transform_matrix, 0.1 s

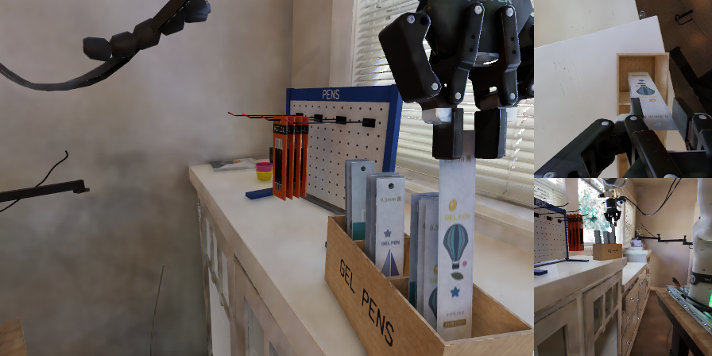R 427 -406 238, -11 -15 -98, -83 56 0, 33. Camera 163 -463 272, 66 70 -27, 73 -68 0
matrix: -0.553 -0.826 -0.107 0.427 -0.812 0.563 -0.154 -0.406 0.187 0.001 -0.982 0.238; gripper: 0.033

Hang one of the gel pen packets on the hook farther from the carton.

matrix: -0.552 -0.827 -0.107 0.429 -0.812 0.562 -0.155 -0.405 0.189 0.002 -0.982 0.243; gripper: 0.019
